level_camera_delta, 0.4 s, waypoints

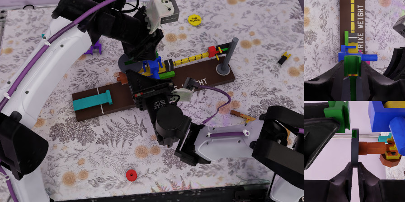R -55 620 362, -30 -2 95, 0 100 2, 10. L -5 585 412, 70 69 20, 27 0 -96, 24. Camera 813, -1 91 42, 100 1 0

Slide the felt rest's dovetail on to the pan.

R500500500499500499490 L493507499495497502476
